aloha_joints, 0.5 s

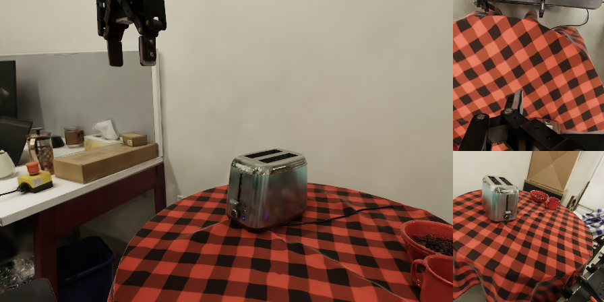R joints 5 -43 8 -144 6 102 5, 318 90 414, 0 3 -100, -8 100 3, 86. Camera 131 -307 390, 68 70 -24, 72 -70 1
[0.092, -0.751, 0.136, -2.512, 0.106, 1.777, 0.088, 0.98]

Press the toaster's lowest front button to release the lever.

[0.100, -0.523, 0.065, -2.616, 0.206, 2.239, -0.007, 0.23]
